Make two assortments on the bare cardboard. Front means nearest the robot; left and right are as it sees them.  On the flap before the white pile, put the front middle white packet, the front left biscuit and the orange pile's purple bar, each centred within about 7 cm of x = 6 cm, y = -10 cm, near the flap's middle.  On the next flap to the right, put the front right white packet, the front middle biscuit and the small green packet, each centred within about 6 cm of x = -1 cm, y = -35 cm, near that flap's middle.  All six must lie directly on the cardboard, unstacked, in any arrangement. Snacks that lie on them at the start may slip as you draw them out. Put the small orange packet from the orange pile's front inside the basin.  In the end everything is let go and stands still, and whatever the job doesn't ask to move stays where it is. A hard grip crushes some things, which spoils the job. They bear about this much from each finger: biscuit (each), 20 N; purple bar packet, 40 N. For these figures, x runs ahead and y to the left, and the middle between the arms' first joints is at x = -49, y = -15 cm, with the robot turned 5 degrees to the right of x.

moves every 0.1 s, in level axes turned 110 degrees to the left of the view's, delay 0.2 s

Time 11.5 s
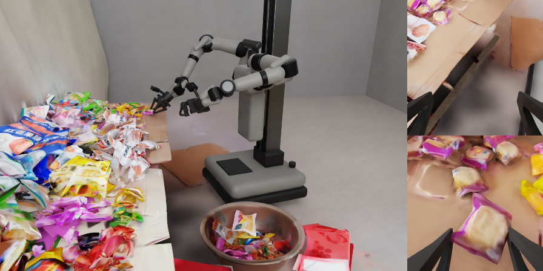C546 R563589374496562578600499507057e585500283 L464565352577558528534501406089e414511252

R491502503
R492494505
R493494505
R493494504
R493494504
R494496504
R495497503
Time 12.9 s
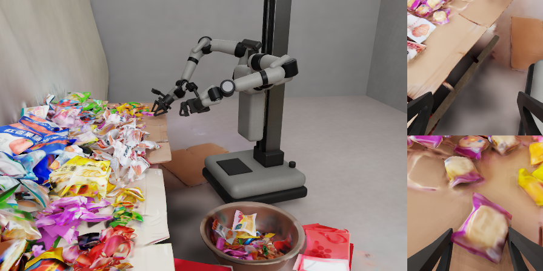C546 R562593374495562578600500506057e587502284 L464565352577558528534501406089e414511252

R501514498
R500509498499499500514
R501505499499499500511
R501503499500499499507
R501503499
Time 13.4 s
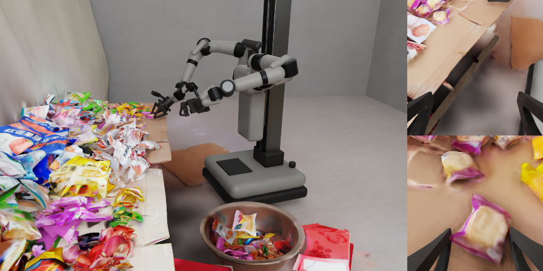C546 R562596375495562578600501506067e587504285 L464565352577558528534501406089e414511252

R500503498
R501504498
R501503498
R501502499
hold
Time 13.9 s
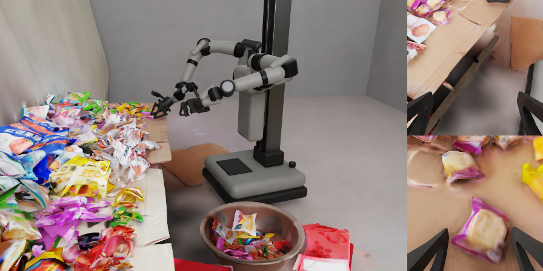C546 R562597375494562578600500507067e587504285 L464565352577558528534501406089e414511252

hold
R500492492
R501484483
R510466482497497499500
R524450488494494497500
R543456492487487495500e521479453 L507502507499499502469
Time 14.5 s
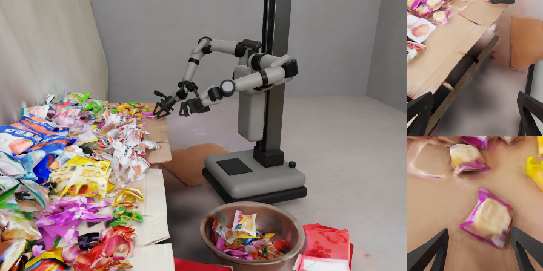C546 R561594370493564577600500510067e587501282 L464565352577558528534501406089e414511253

R555471492481481493500e521491465 L514504513498498504469
R569483491478481492500 L528507525496498507481
R567488487477480491500 L537508533496498510500
R558483490479479492500 L547506540496498511500
R551484491480479492500e498504512 L551508540495498511500
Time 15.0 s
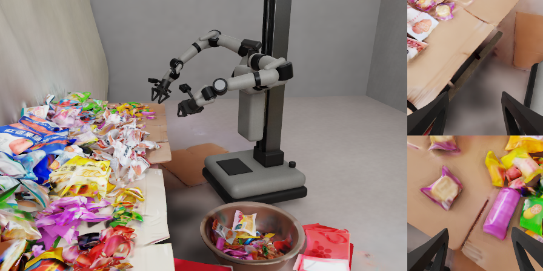C546 R589580364482586547591496542067e593494268 L472569361570565529539499408057e416516264

R539489492484485493500e502507511 L551508542496498512500
R528496493488490496500 L552508541496498512500
R516502493492496499500 L552506542496497512500
R505501498497499500500 L553505541496498511500
R495500500 L552507539496498511500
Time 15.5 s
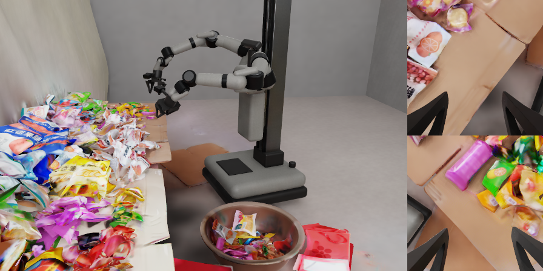C546 R609574360485597520578499563067e591494271 L493575382553581526545498411057e432524290

R495500500 L552509534495499510500
R497499500 L541514521496500506500
R497500500e506502498 L531517510
R497500500e506503498 L514516504
R500501498 L503515503
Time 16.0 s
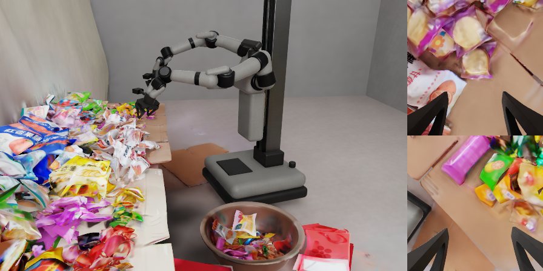C546 R608574361484597520577500564067e591495272 L512580397541588524548501412057e458526307

R506502495 L500508501
L501502500
R499498501
hold
hold
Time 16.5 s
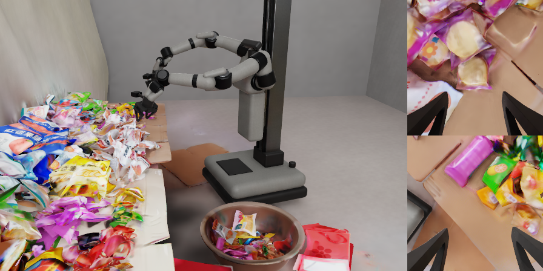C546 R607574361483597520577500564067e592495272 L514584398541588523549500413057e462528308

hold
hold
hold
hold
hold
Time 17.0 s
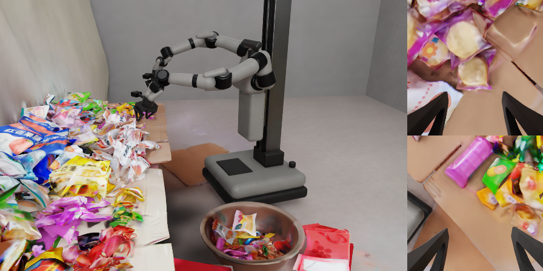C546 R607574361483597520577500564067e592495272 L514584398541588523548500413057e463529309

L504509502
L508518504
L513527504
L514529504
L510520504
L507513503
L503505503501499500495
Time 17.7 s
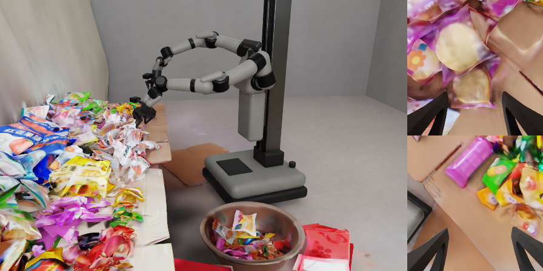C546 R607574361483597520577500564067e592495272 L518593400541588522548500412057e467532310

L501502501501499500495
L501501500500500500494
L500501500499500500494
L500501500499500500494
L500501500500500500494
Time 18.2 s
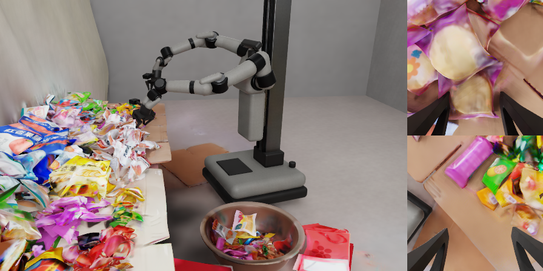C546 R607574361483597520577500564067e592495272 L519595401541588523548501412050e468534310

L500501500500500500494
L499500500500500500495
L497499491500500500495
L495498483500500500507
L489487476499497500500
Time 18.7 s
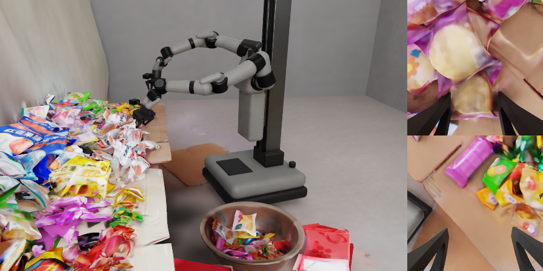C546 R607574361483597520577500564067e592495272 L519595400541588523548501412047e467534310

L481478475499494501500
L475479473500483501500
L473486472500473501500
L473496470499470501500
L473508467497471501500
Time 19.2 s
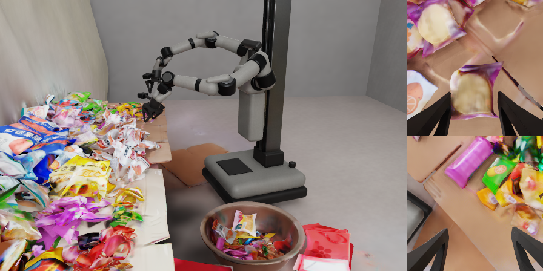C546 R607574361483597520577500564067e592495272 L515585388538587530561501420047e453537306

L475511466497471501500e495386468
L481515459495471501500e510313456
L486522466493473505500e514277463
L487519480494469509500e525257473
L499513482494471510500e531247480
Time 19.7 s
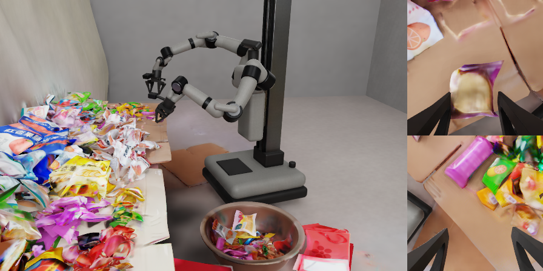C546 R607574361483597520577500564067e592495272 L505586378536584541580495440047e449567300

L505508479490474509500e530234486
L505496484489476510500e527218494
L504488487491476510500e527215496
L504489487491476510500e526216496
L505490486490476510500e526216495
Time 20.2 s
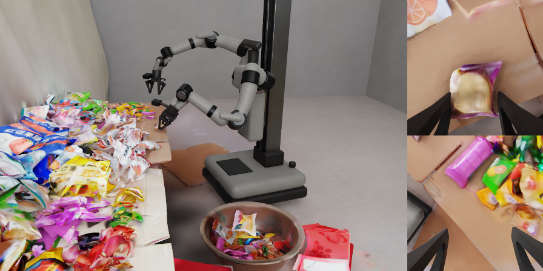C546 R607574361483597520577500564067e592495272 L501593376534582545583496444047e448576295

L505491486490476510500e526216495
L505491486490476510500e526216495
L505491486490476510500e526216495
L505492486490476510500e526216495
L505491486490476510500e526216495
L505492487490476510500e526216495
L505492486490476510500e526216495
L505492486490476510500e526216495
L501504499500504500500
L501509497500509500500
L497513498500508500500
L490513501500504502500
L495509501500501501514
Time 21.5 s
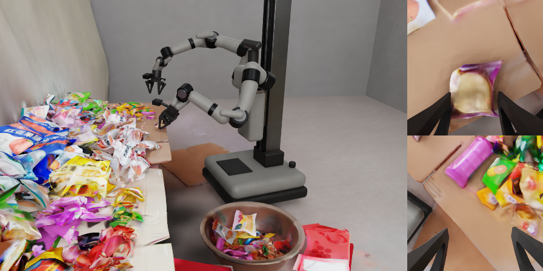C546 R607574361483597520577500564067e592495272 L503595375539582542577496436047e443571295

L498506501500500500511
L498505501500500500507e495495499
L498505501e495495499
L496505500
L497505500
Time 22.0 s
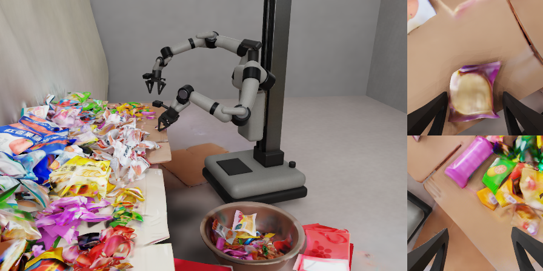C546 R607574361483597520577500564067e592495272 L503596375539582542576498435058e439568294

L497504500
L497503500
L498503500
L498503500
L498503500
L498503499
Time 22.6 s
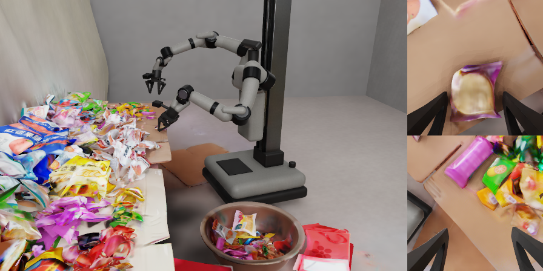C546 R607574361483597520577500564067e592495272 L502596376539582542576498435058e438567294

L499503499
L499503499
L499502500
L499502500
L499502500
L499502499
L495492495
L491482491
L485465492504503505476
L488450497509508508476
L482460503514514515486e469434494
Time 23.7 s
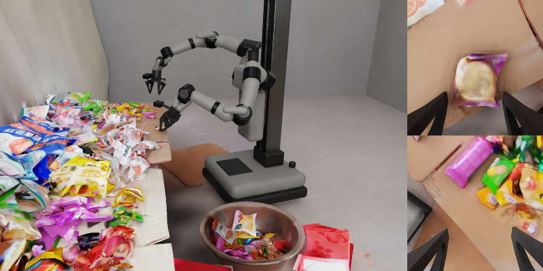C546 R607574361483597520577500564067e592495272 L497593373536583542576499435048e435562293

L476474508519517521500e467429485
L470484509521518524500
L471483510521518523500
L477484508520519522500
L477484508520518522500
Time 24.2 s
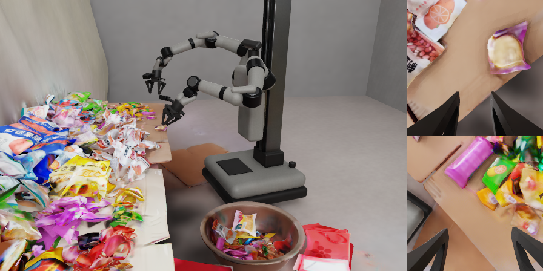C546 R607574361483597520577500564067e592495272 L484585376521580556550540423032e423540286

L478487507519519523500
L479487507519519523500
L480487508519519522500
L479488508519519522500
L478489508519518522500
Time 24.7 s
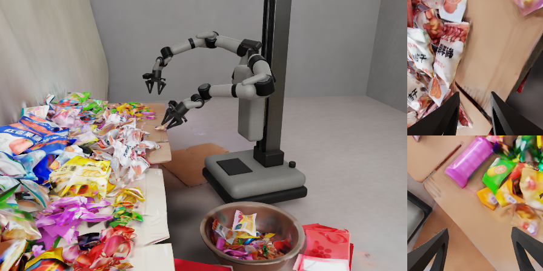C546 R607574361483597520577500564067e592495272 L470582380511566575502575434032e418528275

L477489508519518522500
L480489510519519522500
L480490511519518522500
L491497517514513515500
L502505522508509508500
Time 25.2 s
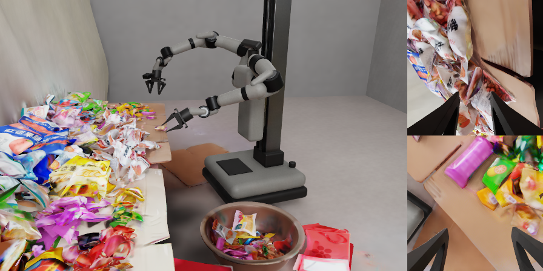C546 R607574361483597520577500564067e592495272 L455579385513544589452582467032e416525270

L515505520503506502500
L522500516502505498500
L519496509502504498500
L514496504501503499500
L513496501
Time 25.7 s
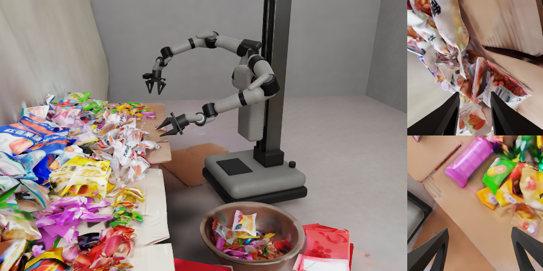C546 R607574361483597520577500564067e592495272 L452582391515540590444579474032e416529273

L513495501
L513494501
L513494501
L511496501
L508497501
L505497500
L502498500
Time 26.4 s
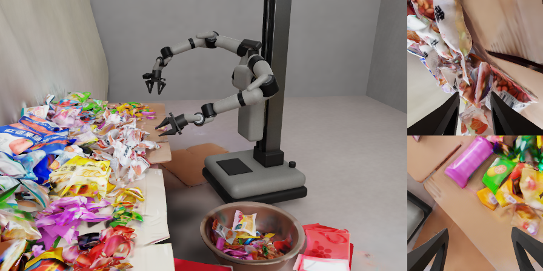C546 R607574361483597520577500564067e592495272 L455582392517540590444579475032e417529274

hold
hold
hold
L503501509
L507502518
L509507524
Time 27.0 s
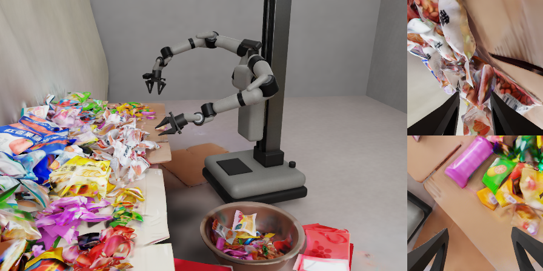C546 R607574361483597520577500564067e592495272 L456581393517539590444580476032e418531275

L509512524
L505514517
L504511510
L502506504499500500467
L499504502499499500467
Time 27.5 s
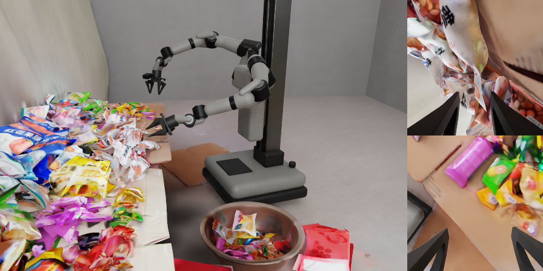C546 R607574361483597520577500564067e592495272 L459583403518538591444580477032e421535282

L499504500499499500480
L499504500499499500493
L499504500499499500493
L499504500499499500493
L499504500
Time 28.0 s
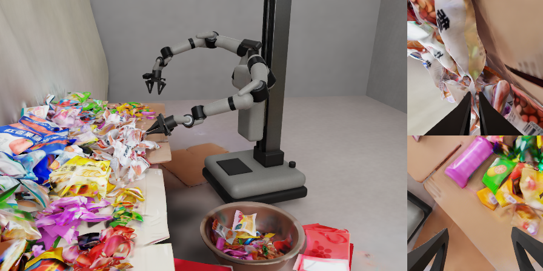C546 R607574361483597520577500564067e592495272 L460583403518538591444580477008e421536282

L499503500
L499503500
L499502499
L499502499
L499502499
L499502499
L499502499
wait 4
L498500487
L497499475
L497495469500511500493
L498487471501521500493
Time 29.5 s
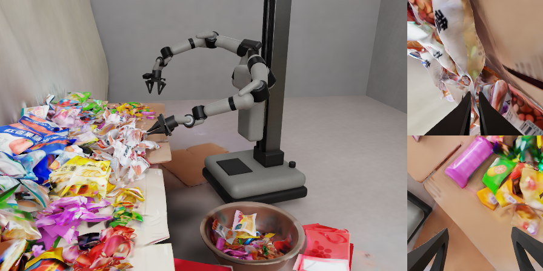C546 R607574361483597520577500564067e592495272 L459584401517539591444580476008e421535281

L499483479502528500493
L500480489503532500493
L501481496503526500493
L505483500503519499494
L513487500502512498494
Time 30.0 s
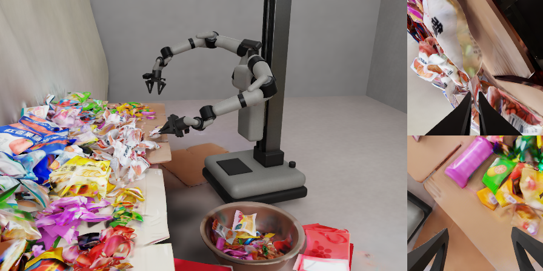C546 R607574361483597520577500564067e592495272 L458584388549542576438579497007e417531275

L509487503503505497494e500506503
L504488502503502498494e498504499
L504491500
L502496498
L501493500
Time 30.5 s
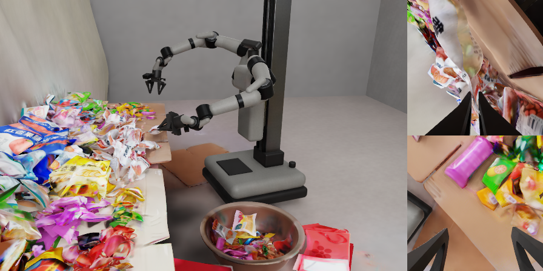C546 R607574361483597520577500564067e592495272 L461581389559539570440580506007e418533278

L501492500
L501494501
L501495501
L501496500
L501498500
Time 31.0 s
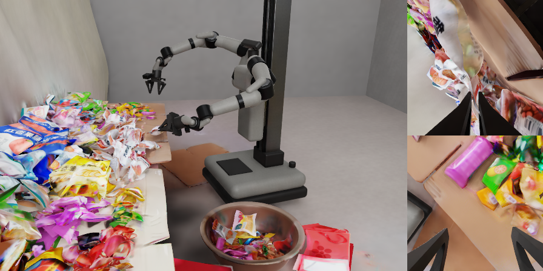C546 R607574361483597520577500564067e592495272 L460581388560540570440580506007e418533278

hold
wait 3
L500501500500504500494
L500503500500508500494
L499507502500512500494
L504511501499515499494e508537517
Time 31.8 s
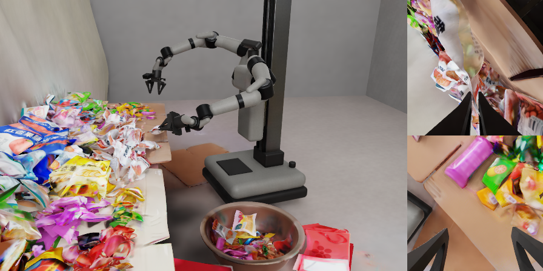C546 R607574361483597520577500564067e592495272 L460580388563539567440580509007e418534279

L505512502499511499494e504542511
L506523497497506498494
L508525494496503499527
L505511498499501499527
L502501500500500500521e499511498
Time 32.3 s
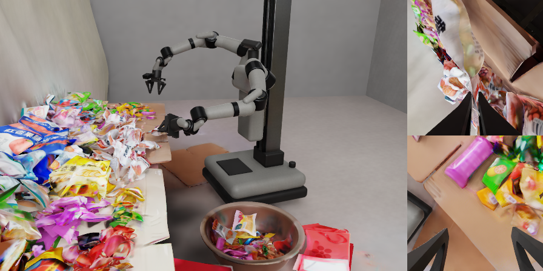C546 R607574361483597520577500564067e592495272 L460585389573540556443580519011e421546284

L502500500e499510498
L504506499
L503513497
L500503501
L498499502
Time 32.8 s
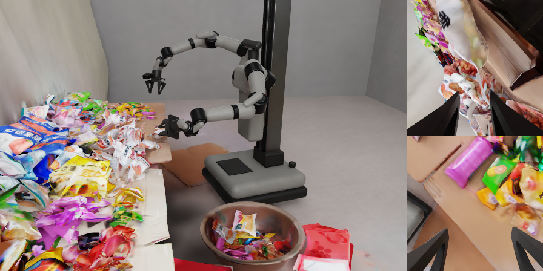C546 R607574361483597520577500564067e592495272 L461585388574539554443580520032e421549284

L499498502
hold
hold
hold
hold
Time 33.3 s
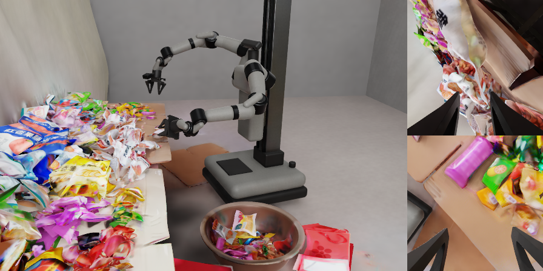C546 R607574361483597520577500564067e592495272 L461584389573539556443580520032e420549283

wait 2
L492496493
L484492487
L479474485499498498500
L480458486498497496500e484487480
L497461493492489489540e485489479
L512473499486482482540
L520495499482480479540
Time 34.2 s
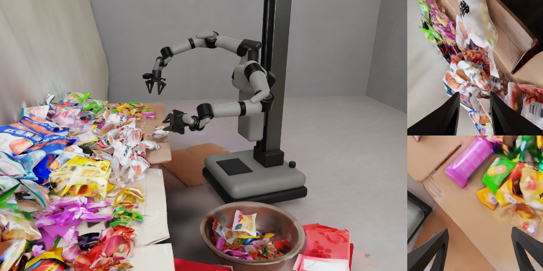C546 R607574361483597520577500564067e592495272 L455569385572535560448584513045e415545277

L517499501482480479525
L515496504483479480514
L517498504484479480500
L520500503484479480500
L519501503484479479500
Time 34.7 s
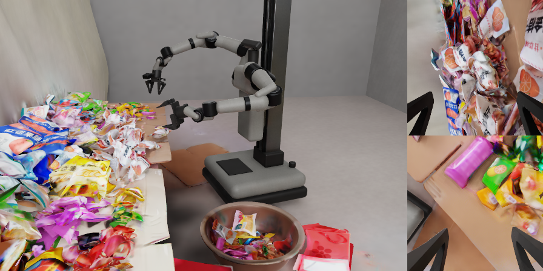C546 R607574361483597520577500564067e592495272 L466568386560530574486595472089e412540270

L519501503484479479500
L520500504484479479500
L524499504485480478500
L526499505486480478500
L525502505486479478500
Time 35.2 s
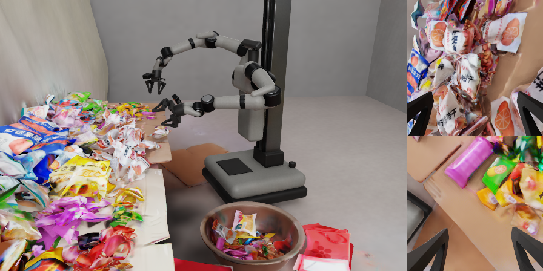C546 R607574361483597520577500564067e592495272 L474570388543535583530581450089e413541272

L527503504485480478500
L527503504485480478500
L526504505486479478500
L525511504485479478500e551569527
L525518503483479478500e584596521
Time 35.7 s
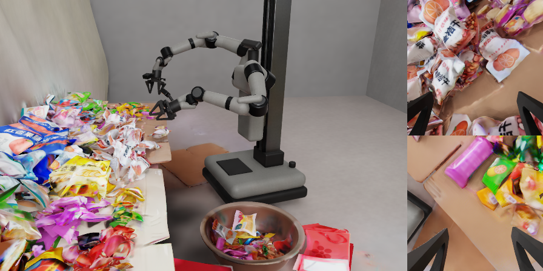C546 R607574361483597520577500564067e592495272 L486572391525545586577544454089e428559284

L529527501483480476500
L534530501482480475500e622565508
L526527510487484480500e592532506
L522527517491490486500e559509505
L513520515495497494500
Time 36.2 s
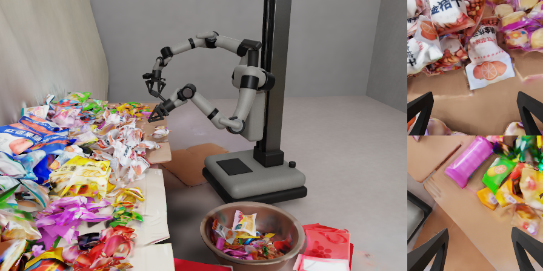C546 R607574361483597520577500564067e592495272 L496581394514559579597506478089e461587292

L505510512
L501501507
L499498504e504500500
L499496502e504501500
L501497500
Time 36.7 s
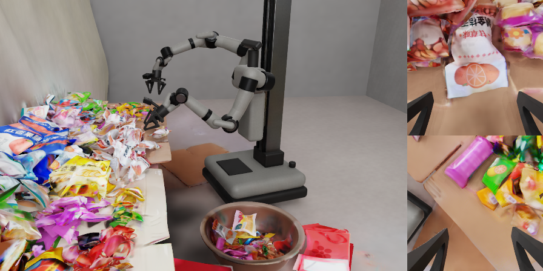C546 R607574361483597520577500564067e592495272 L499588399515562577598500481089e473588294

L502499499
hold
hold
hold
L503506505501496500500
